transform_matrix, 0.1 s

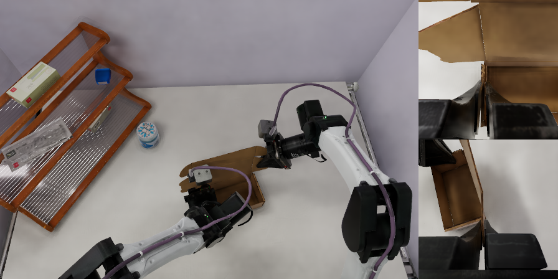R 399 -156 103, -2 85 -53, 99 -5 -11, 3. L 312 20 44, 74 20 -65, 26 -97 -1, 8. Camera 58 13 918, 46 -3 -89, -4 -100 1
right matrix: 0.117 0.993 -0.018 0.399 0.526 -0.046 0.849 -0.156 0.843 -0.109 -0.527 0.103; gripper: 0.003
left matrix: 0.627 0.255 0.736 0.312 0.160 -0.967 0.199 0.020 0.762 -0.007 -0.647 0.044; gripper: 0.008

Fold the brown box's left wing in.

right matrix: 0.153 0.988 0.038 0.395 0.530 -0.114 0.841 -0.159 0.834 -0.108 -0.540 0.108
left matrix: 0.642 0.252 0.724 0.309 0.154 -0.968 0.200 0.020 0.751 -0.017 -0.660 0.040; gripper: 0.000
